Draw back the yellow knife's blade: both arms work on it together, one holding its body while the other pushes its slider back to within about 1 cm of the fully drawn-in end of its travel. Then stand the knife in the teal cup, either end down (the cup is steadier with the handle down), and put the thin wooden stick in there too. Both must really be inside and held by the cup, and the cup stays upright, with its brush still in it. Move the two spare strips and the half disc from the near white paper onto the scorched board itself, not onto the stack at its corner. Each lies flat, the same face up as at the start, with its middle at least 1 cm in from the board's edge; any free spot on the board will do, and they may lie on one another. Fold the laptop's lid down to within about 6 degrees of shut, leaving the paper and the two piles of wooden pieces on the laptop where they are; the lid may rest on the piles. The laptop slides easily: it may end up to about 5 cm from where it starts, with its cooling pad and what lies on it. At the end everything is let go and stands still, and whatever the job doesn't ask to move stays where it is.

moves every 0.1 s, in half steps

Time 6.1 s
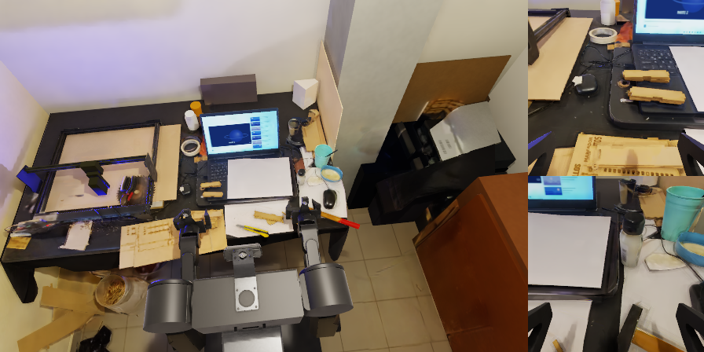C559 R538809405492536593600500509100e559805286 L424806393492534594600498509099e425805272

R496500498502496496500 L506502499500506502500
R492502495503492494500 L514502497498512504500
R485506490506482484487 L523508494495522506491
R481510486508474479487 L533510493493532509492
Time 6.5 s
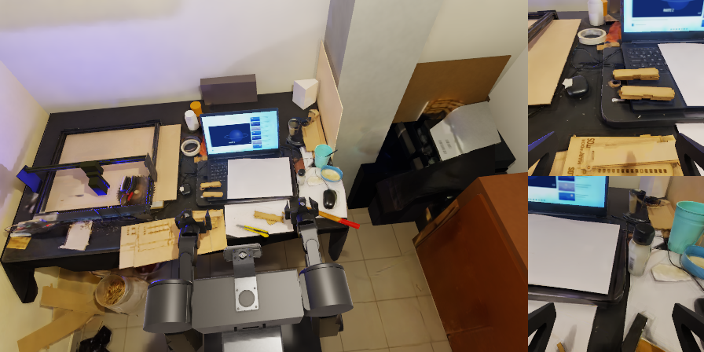C559 R534807405485531594598493518089e562804286 L427806393501535594600500499093e421804272

R480518478507472475484 L537514492491536511489
R480522478507472475492 L539514494491538511494
R474522477506470477486 L539512496493538511490
R476522478507470475491 L536510498493538511494
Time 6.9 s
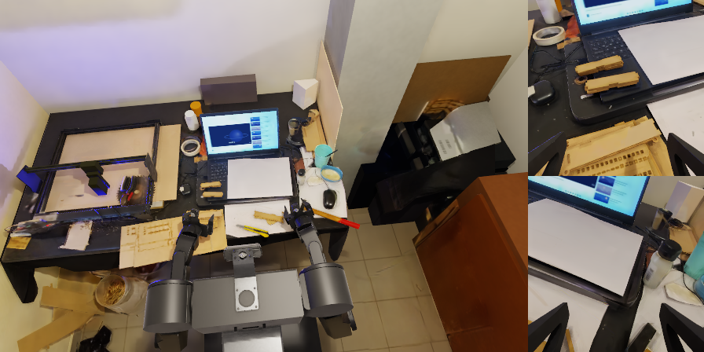C559 R530807402473528592591477534073e571801286 L434808392520540589597506475082e411802273

R478524478507470473485 L537514496491536513490
R478524478507472475491 L537514496491536513493
R478522480507472475486 L539512494493538509490
R476520482509470475491 L537514494493538511494
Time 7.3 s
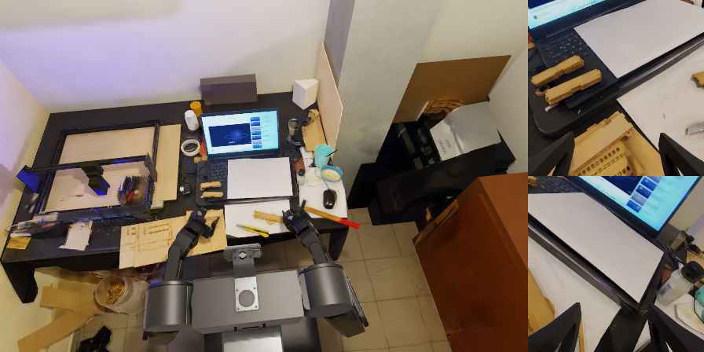C559 R523810398457527586574456551050e581797288 L443810391542547578584511448067e401797280

R476518484509470475485 L533518495491536513490
R477514488509472475491 L537514496491538511494
R475506489511470475486 L535514495491538511490
R477508488511470475491 L531516495491536513494
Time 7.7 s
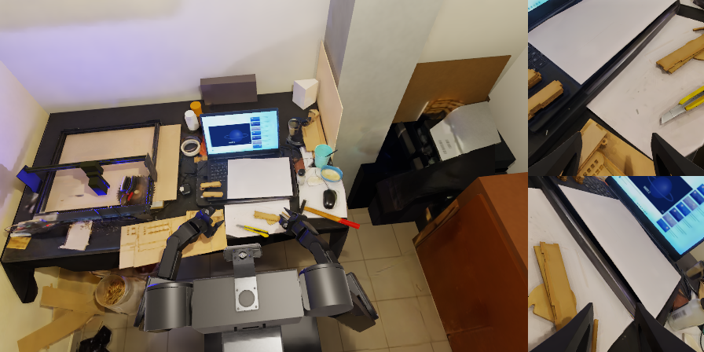C559 R517813394444530577553441561030e588793293 L451812389557555561566514427054e394793290

R479510488511472475485 L533518493491536513490
R477510488511472475491 L535518493493536511494
R475510487510470477487 L533518493491536511493
R477508490510470477492 L531518493491536511500
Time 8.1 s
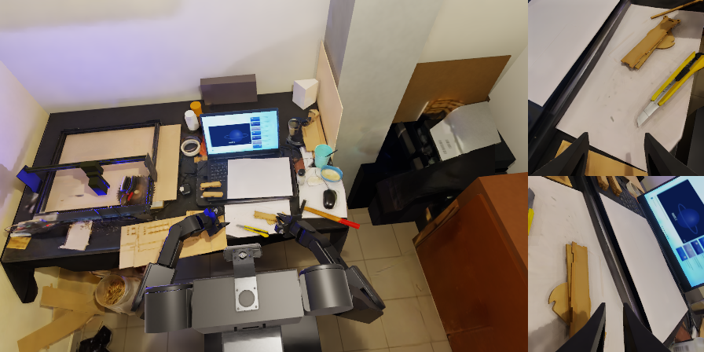C559 R512814391434534567528429564011e593790300 L459815388566562542544514411044e391789302

R479508490511472475493 L531516495491536513500
R477508490513472475500 L531518495491536513500
R475506487513470475496 L533516495491536511500
R475506487510470477500 L535518493491536511500
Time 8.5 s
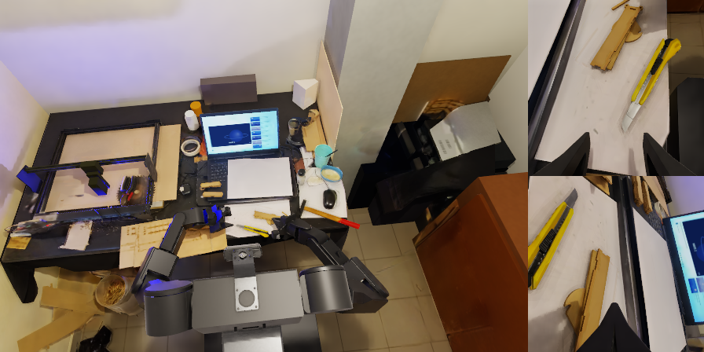C559 R506817388428542555501421561000e596786308 L465817386569570521518512402043e391784315

R475504487512470477500 L543516494491536509500
R475504487513470475500 L545516494491536511500
R475504485513470475500 L541518494491536511500
R475500487514470477500 L543518494491538509500
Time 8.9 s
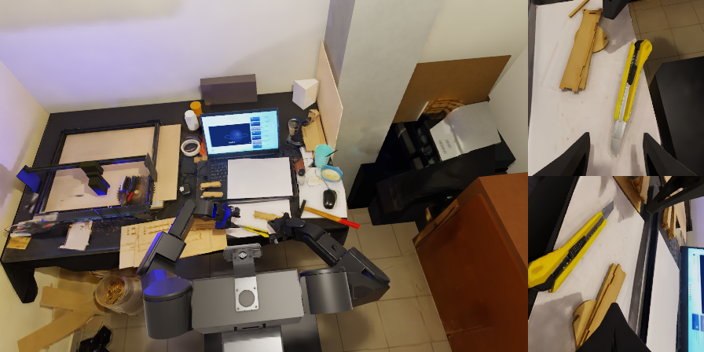C559 R502820385426551543474419552000e597782318 L472819385566575499491507401043e396779328

R471498485512470479500 L543530494491534511500
R471500485512470479500 L539536496491530511500e539462572
R483494492509482487500 L527526493493518507500e517462552
R483498490507482487500 L506522497497512510500
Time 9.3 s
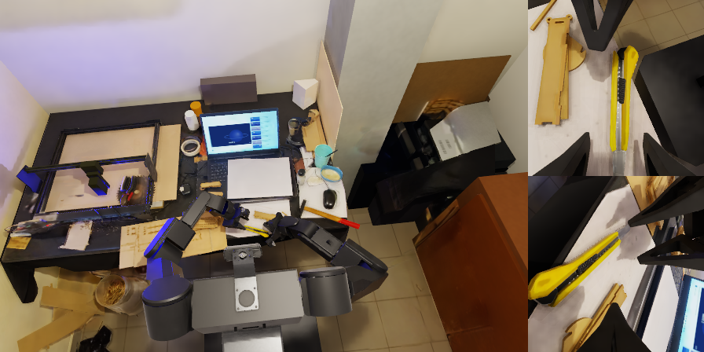C559 R497820383426557535458420542000e596779325 L479824384561578485474502403043e402774340

R479506486510476481500 L509518493498512504500
R481498492507482487500 L507520495497508506500e507476527
R482496494507486493500 L512504497e499470526
R481502490505486492500 L498500498500504504500
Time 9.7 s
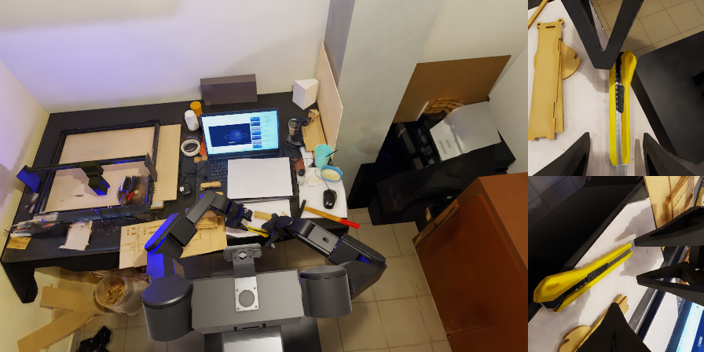C559 R495823381429565528443424531000e594777331 L481825384560578481469501405043e403770344

R481504490505488492500 L490504499
R480500496507488495500 L492506495
R480500494504490496500 L492506495e489478511
R482502494503492494500 L494504497e489474513
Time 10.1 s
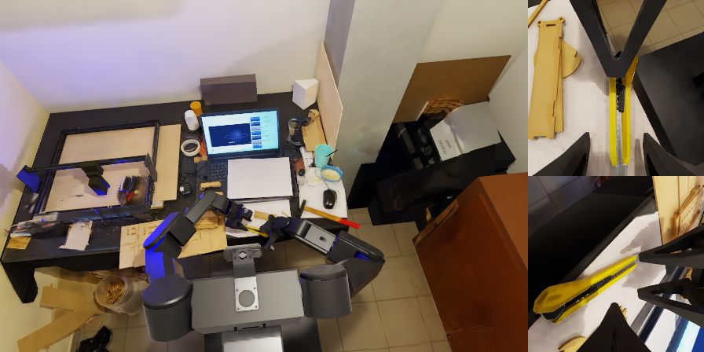C559 R493824380431567525437426525000e593776335 L481826383559578481470500405043e403768345

R480504494505490494500 L492500499
R482500496504492498500 L502496502
R488498499 L506498499
R492496499 L506498501
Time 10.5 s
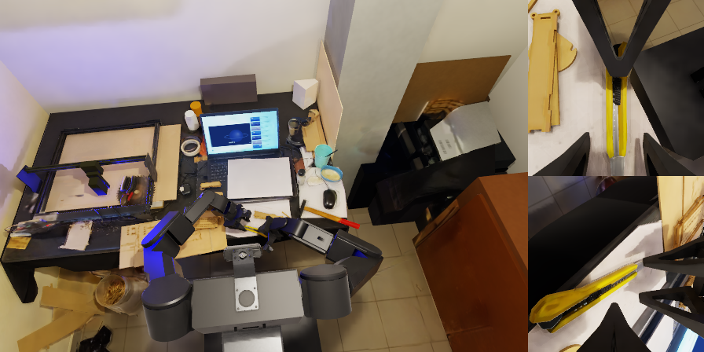C559 R491824379431569523435427521000e592776336 L480826383559579481470500405043e402766346

R494496499 L504498498e497488508
R494496499
R496498500
R496498500
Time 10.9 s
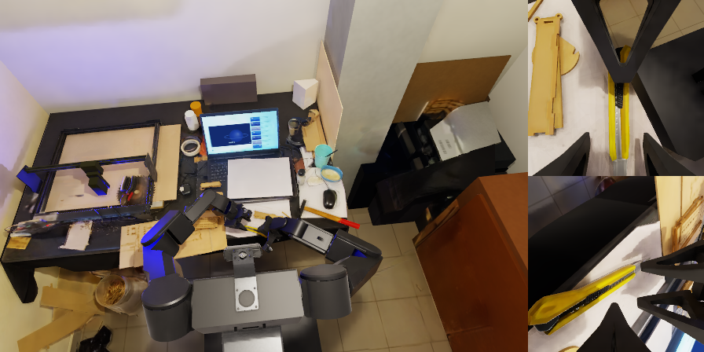C559 R491824379431568523435427521000e591776337 L480826383559579481469500405043e402765347

hold
hold
hold
hold
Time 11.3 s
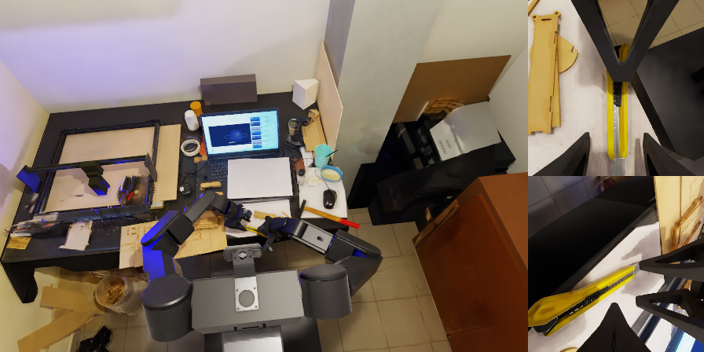C559 R491824379431568523435427521000e591776337 L480826383559579481469500405043e401765347

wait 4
R498506502 L500508500
R496510502 L498514498
R496514504 L492524497
R499518506 L494526495
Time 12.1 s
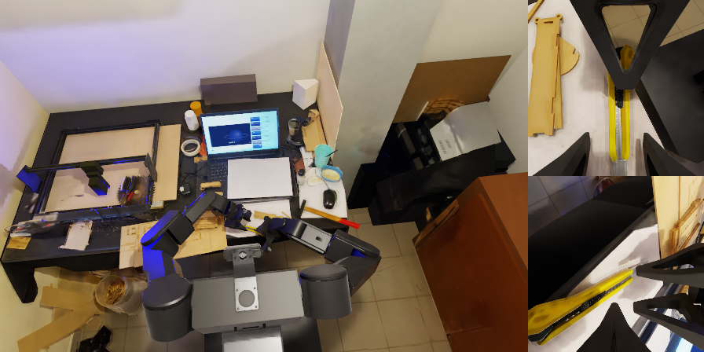C559 R489825379430567523436426520000e590776337 L480826384560578481469501405043e401765347

R501522506 L494530495e504496504
R500522504 L496534496e505496507
R500516500 L490526495499500506460
R502510498 L491510507502498504460
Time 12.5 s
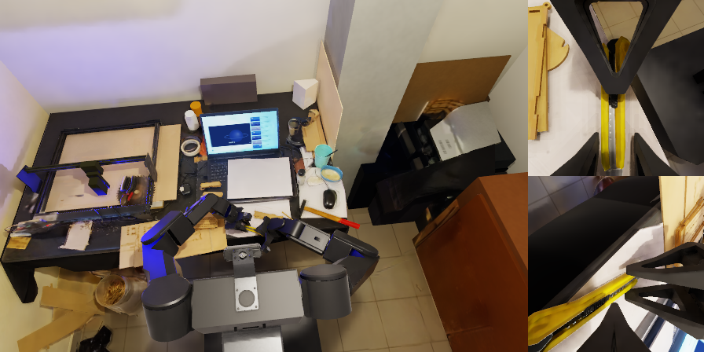C559 R489827380430568523436426520000e589777337 L481831382560578481469500405023e402765347

R504508500 L496504504500500502472
R504508500 L496504504500500502483
R504508498 L496504504500500502483
R502506498 L496506504500500502483
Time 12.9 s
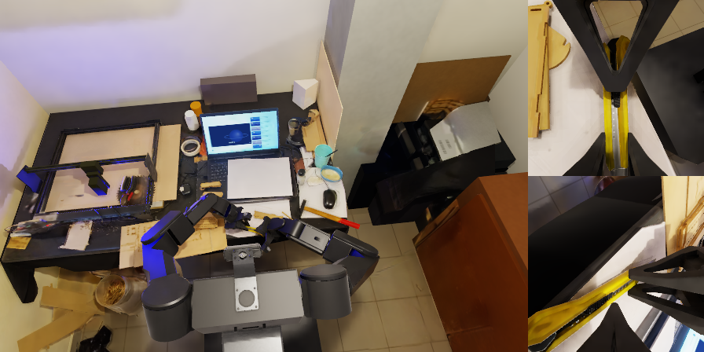C559 R489827380430568523435427521000e589777337 L480831383560578481469501405018e402765347

R502510498 L498504502
R502514500 L498504502
R502518496
R501518494
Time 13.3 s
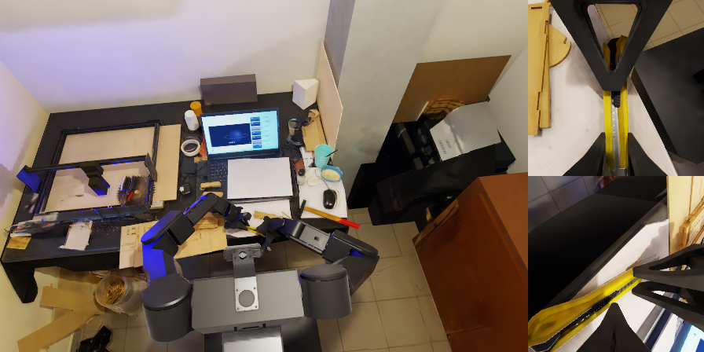C559 R489828381430568524435426520000e589777337 L480831383560578481469500405018e402765347

R501522492
R501520492
R501514492
R501510492
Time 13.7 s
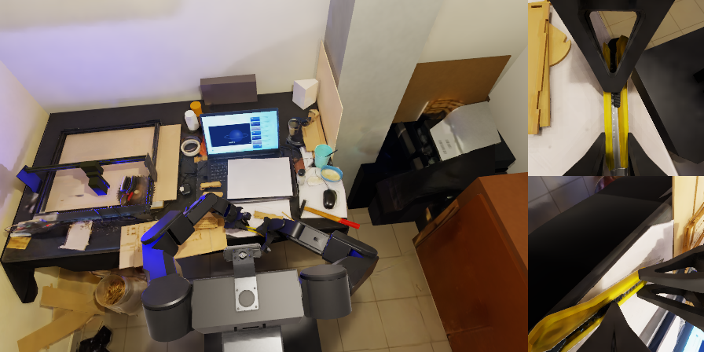C559 R489830381430567524436426520000e588778337 L480831383560578481469500405018e402765347

R501508494
R501510492
R501508494
R501508494
R501508494
R501506494
R511506491
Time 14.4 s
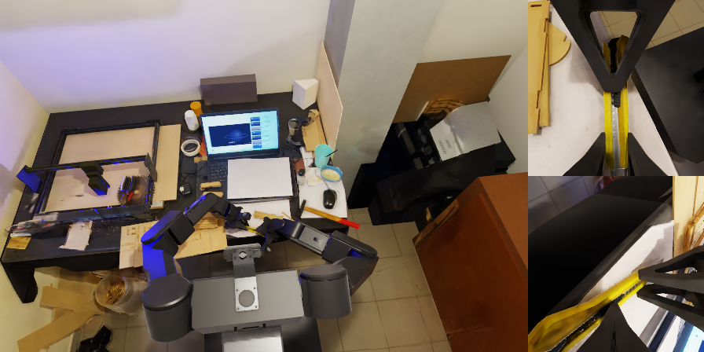C559 R489830381430567524436426520000e589778337 L480831383560578481469500405018e402765347

R521508488
R534508483
R546508482
R554508483
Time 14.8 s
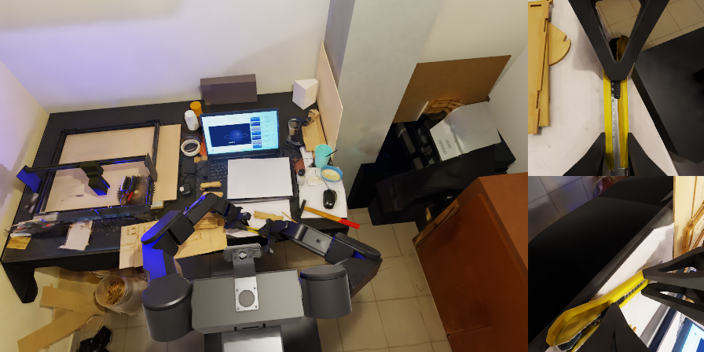C559 R492830379429566524437425519000e591777335 L480831383560578481469500405018e402764347

R554508485
R543506488
R533506491
R522490496 Le497490506
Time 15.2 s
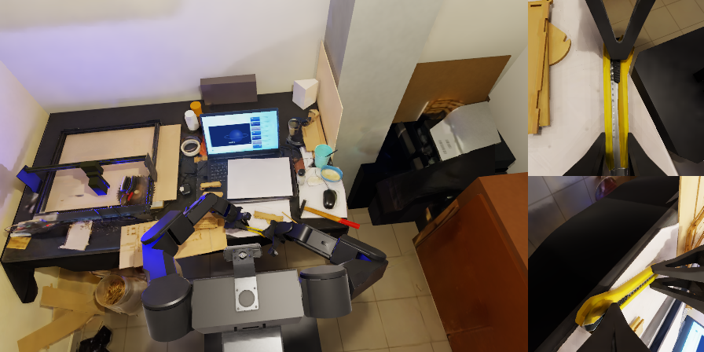C559 R496830377429567523436425519000e595775333 L480831383559578481469500405018e402764348

R518476500 Le497488506
R514474503496506496514 L500500498500500500529
R507472511496510498506 L500500498500498500530
R503470514494518497506 L500486498500498498526
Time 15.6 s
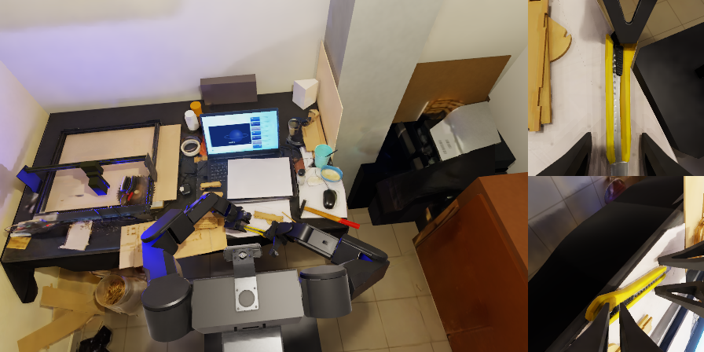C559 R498830375434572523434430528006e595775332 L479831384558579482469501405043e402763348

R496466516490526499500 L500470496498500496506
R487464513488530499507 L478460502502500502500
R477464508486530501507 L463444510504498504500
R473464509490526503510 L444444521507498507500
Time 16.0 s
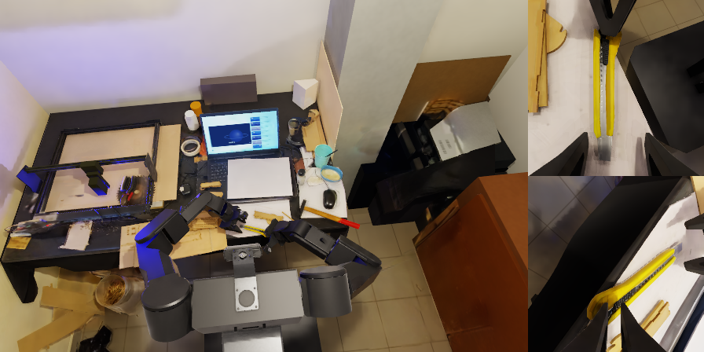C559 R498829376444579527438439550011e590781330 L473826383555581481470498404046e397760347

R479470514492524503507 L433454526509498509500
R487476513492520503500 L442464516507498509500
R489478513492520503508 L442466514507498511500e462452498
R493480513490524499507 L442462514507500511500e462448500
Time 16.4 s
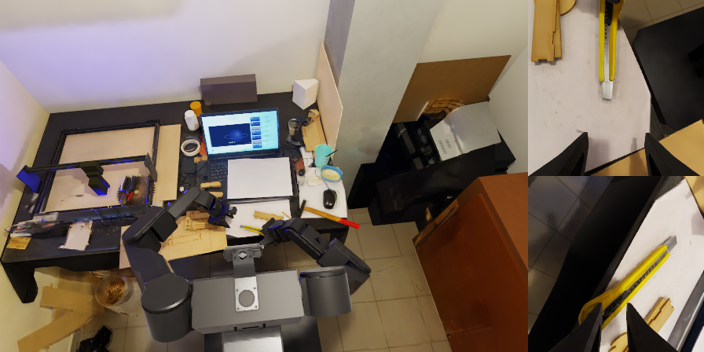C559 R497827376449582527445445562019e584787327 L462822385551585485473499404046e390754346

R488480515492524501500 L436466516507500513500
R483478514492522503507 L441468512505498511500
R493486513490524501507 L439470508505498513500
R492488515490524501505e453524485 L443468510505500511500
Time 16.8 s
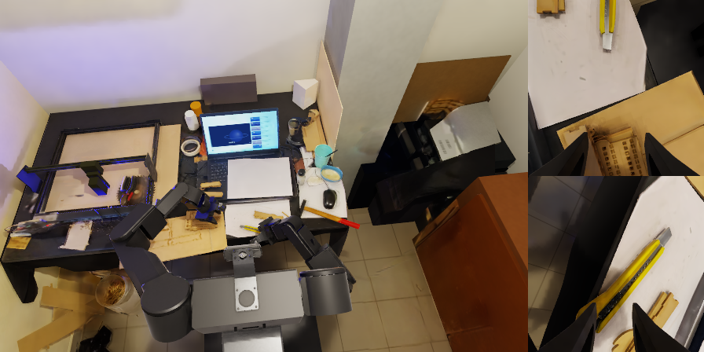C559 R494826376456585528455452576029e570796320 L447816389541590489475499403046e383746344

R491488513486528501508e437528482 L449470511505500509500
R500492520484532494507 L455476512505500509500
R486488517482538500509 L473484505504500504500e486464503
R479490510482536502506 L494488503e493468507
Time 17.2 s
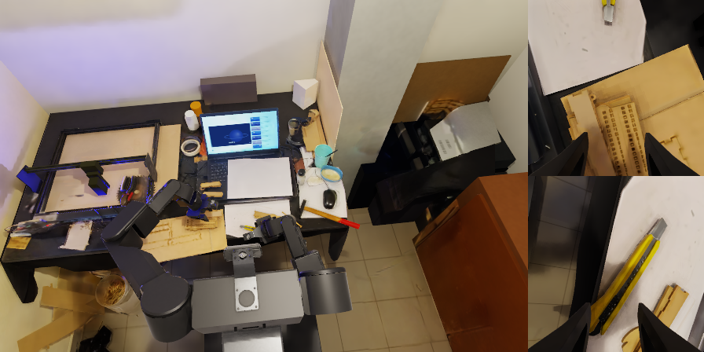C559 R492825377466591526471464588039e552803315 L439814390538592491477500403046e379741343

R489494511482536500505e423512484 L500492500
R503500514480536496500 L506492499
R499502510480534496500 L506492499
R489498507480534498500e618460586 L506492501
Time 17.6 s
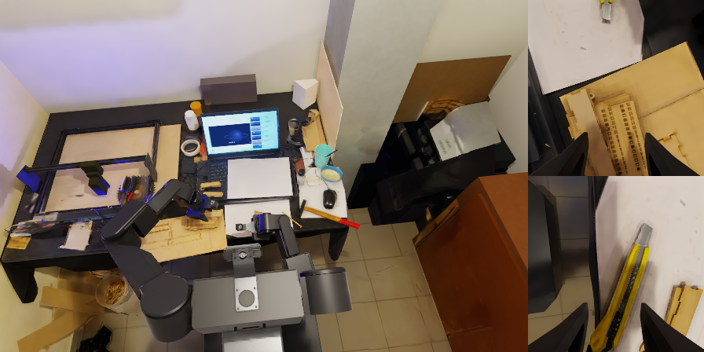C559 R487825376471594518498481598042e545803315 L439813390537592491476500403046e379740344

R509500513485524484500e639440616 L504494502
R523496530492522479500 L502496502
R479490528491522491500 Le499482506
R460492522488518495500e501452589 Le499482508
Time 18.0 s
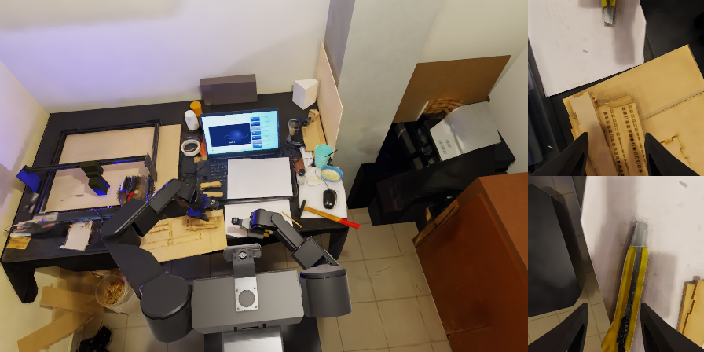C559 R485827377481598510515493599042e561794332 L440813390537592491476501403046e379738344

R479494526495512493500e505456573 L496498500
R495492534501510492500
R497496528498512496500
R488496521496510498500e494474540
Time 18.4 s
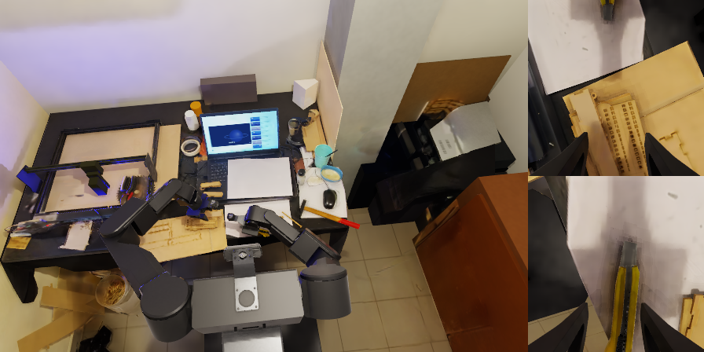C559 R482828379485599507523497597042e559790340 L439813390536593491475501403046e379737345

R480488520498508500500e495468548
R489484529502504496500
R500488524500506498500
R494492518500506500500e503472534 Le501486506
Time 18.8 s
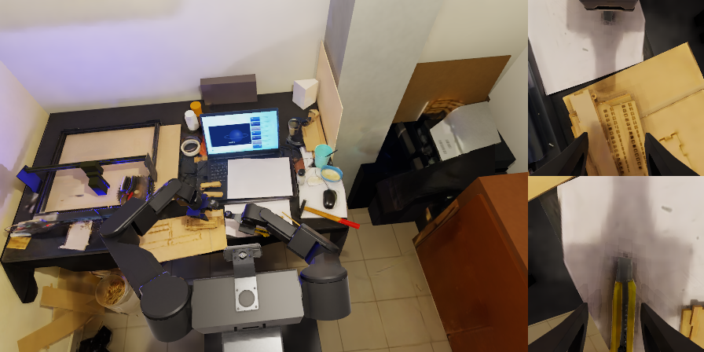C559 R479829381486599504527499596042e558787345 L440813390537592491476500403046e379737345

R484486519500506502500e500466542 Le501484506
R493484525502504496500 L496496502
R507488527502506498500 L500496502
R504490517e506484517
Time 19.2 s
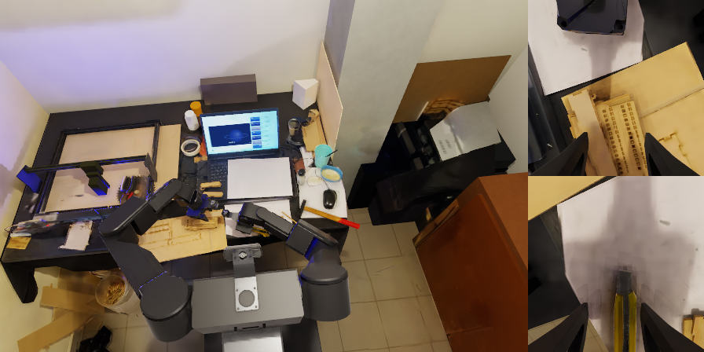C559 R477829381487599504529500596042e557784349 L439813390537593491476500403046e379736345

R503486514e506484517
R506484517
R510484521
R510484521
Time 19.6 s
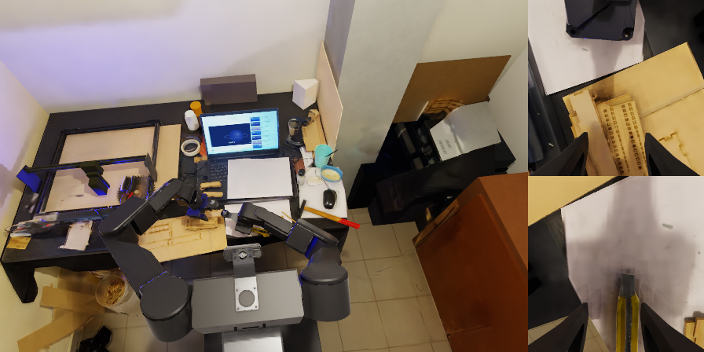C559 R477828382487599504529500596042e557783350 L439813390537593491476501403046e379735345

R506486517
R503492508
R500496502
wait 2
R504506502
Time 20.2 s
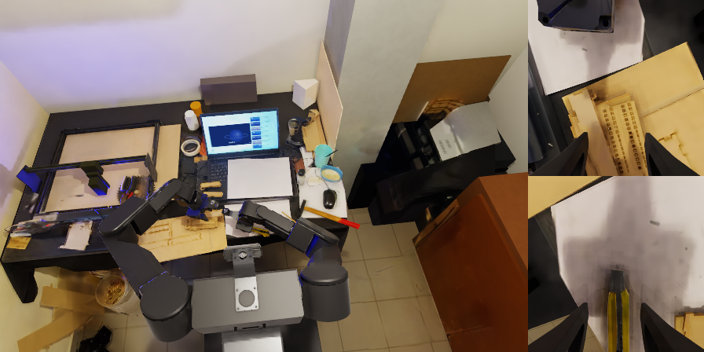C559 R477828383487599505530499596042e558781351 L439813390537593491476500403046e379735345

R508512501
R512518501498498498500e514480517
R512520499e516474522
R514522503503498494500
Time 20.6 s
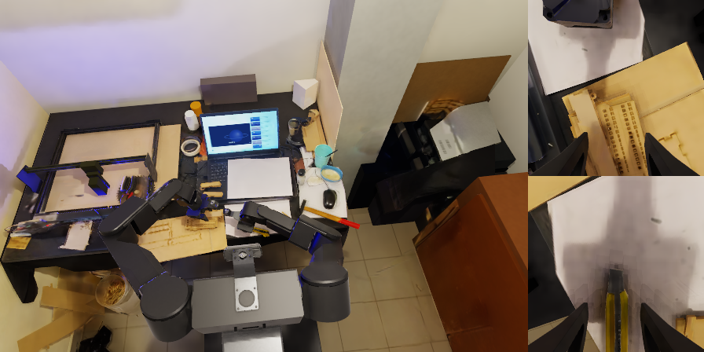C559 R478829384486599505529499596042e559779354 L439813390537593491476500403046e379735345

R506524499
R501520494498498498460e499492508
R501514494498498498460e499492508
R504508498500500496474
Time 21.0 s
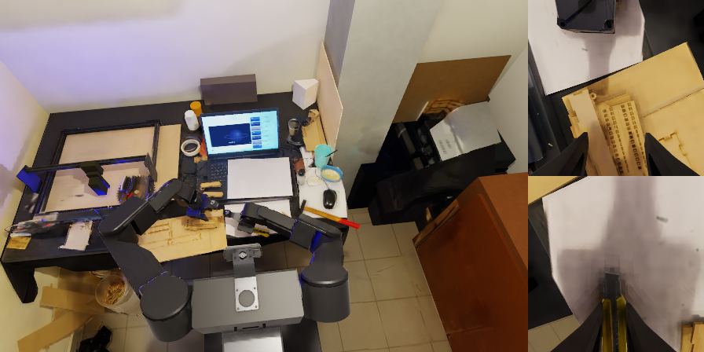C559 R478831383486599504528500596018e560778355 L439813390537593491476500403046e379735345

R506504503500502498484
R502504500500500498484
R502504500500500498484
R502496500
R500486500
R505464507504502502490
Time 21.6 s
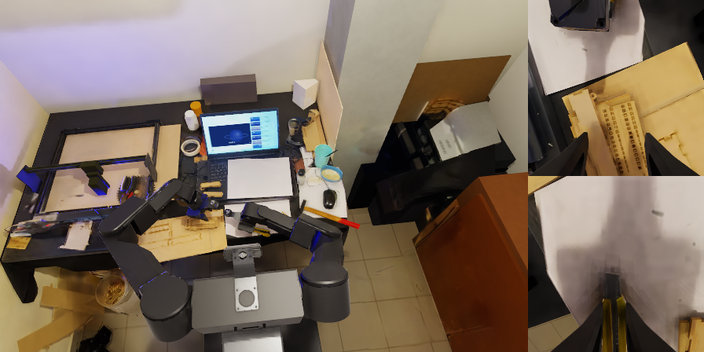C559 R479831384488599504529499596017e561777355 L439813390537593491476501403046e379735345

R511444515507506507490e530462525
R523434528513510511490e548454525
R536434542523510510490 Le502490504
R526456525515510512490 Le502488504
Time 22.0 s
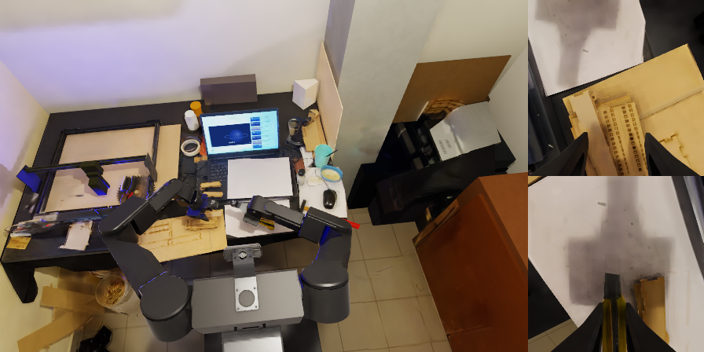C559 R486820391484598515538493592017e569770358 L439813390537592491476501403046e380735346

R524458522513510511490 L510502501
R527454527517514514490e544474498 L524506502500500502500
R531456527517514514490e546470499 L530508501
R539458530515512510490 L556512504500502502500
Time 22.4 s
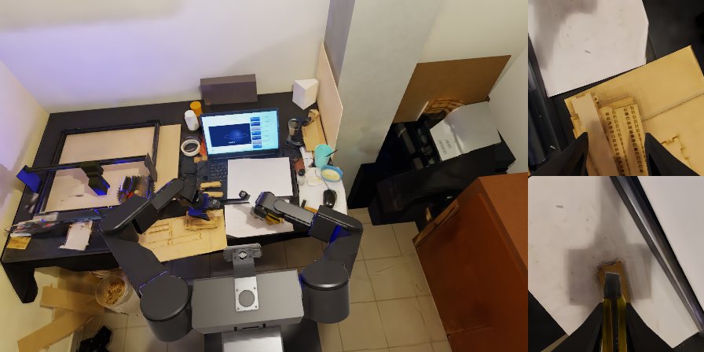C559 R492814397479594526548487587017e576767357 L441813391536593492477500403046e380734347

R529454531517512514490 L576516507
R525450529517512514490 L582518506500504502500
R533454529517514512490 L580518504500502504500
R531456531517514512490 L574522507
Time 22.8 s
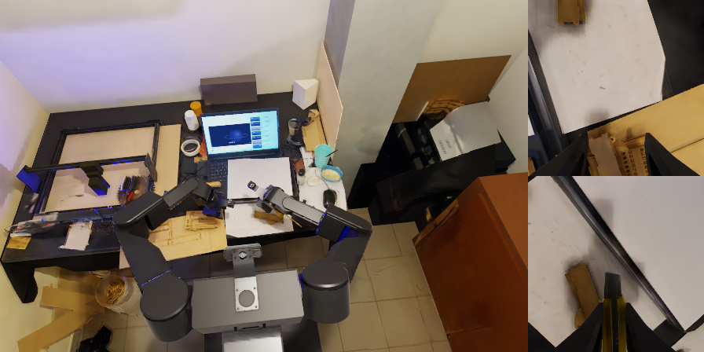C559 R499805405475588540558481579017e584763355 L456814393533594493477502403046e389736353

R531458527515514512490e531488487 L578524506500500504500
R519476512509508509490e521490492 L552520501
R523476516509508507490 L553522497
R526468527513512511490 L560526502498498504500
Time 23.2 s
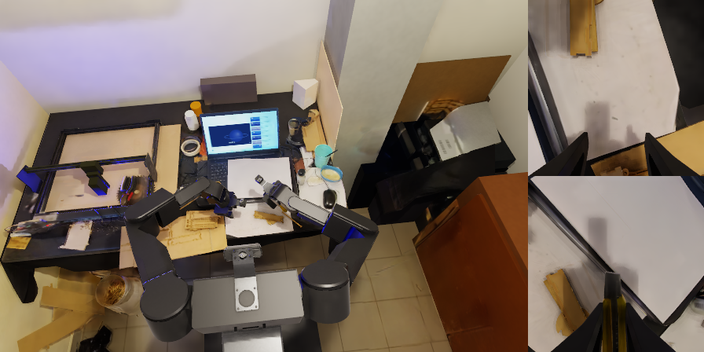C559 R504801409474584547565479573017e588762354 L465815394532595494477502403046e396738357

R535460536517514512490 L578528504497498506500e566534523
R526474521511510507490 L563520496e549528515
R524482516509510507490 L558520500
R528478525513510511490 L557520512500496502500
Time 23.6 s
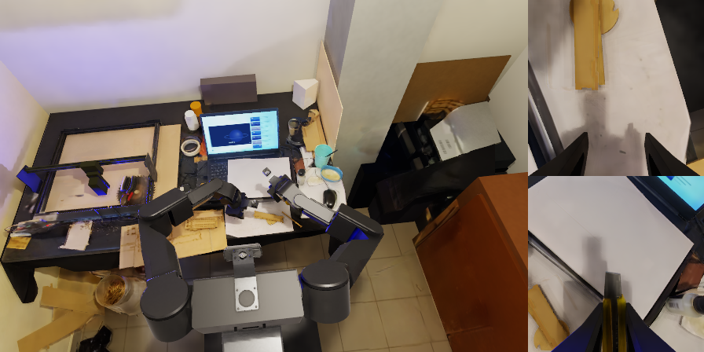C559 R510794417473576559573476564017e592760351 L477819396528596494477501403046e407742361

R543474536515514512490 L579522512500496504500
R534486523507512507490 L567516497
R532488523507512507490 L555526497
R537482534513514511490 L546538505500496504500
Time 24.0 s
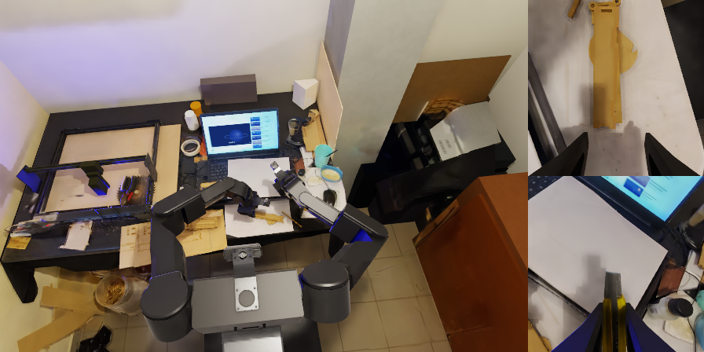C559 R515789422472570566578476558017e594760349 L488820397529596495477501403046e415744364

R550480541515518512490 L558542504499496506500
R558482544513520509490 L557534496
R554482542513518509490 L534530497
R550482541513518509490e506514482 L514530503
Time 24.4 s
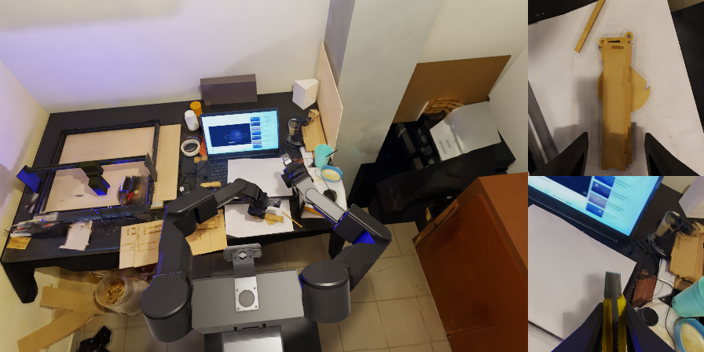C559 R526782432476558578587477544017e597760347 L498824398527596495478501402046e426746366

R554484544513518511490e504518482 L504526500
R554488546515518514490 L506518497
R548492541513518511490 L509512493
R550498543511518511490 L507512495
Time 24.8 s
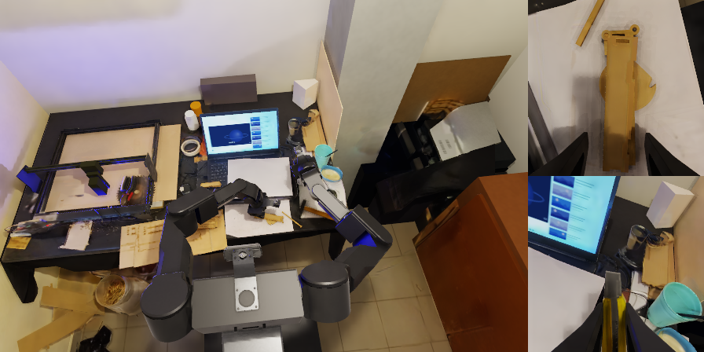C559 R536777442482546587593479531017e598761345 L498826398527596495479501402046e427747366

R548500547513518513490 L507512495
R550504547511518513490 L507512495
R546510545511516513490 L507510495
R548510547513518513490 L502506498
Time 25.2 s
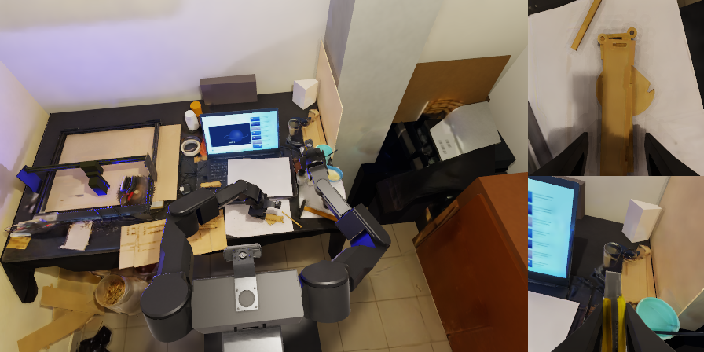C559 R545774450488535593596482520017e597762345 L498827398526596495479500402046e428747366

R548512545511518515490
R546512547509516515490
R549508549511518513490
R551504551513518513490
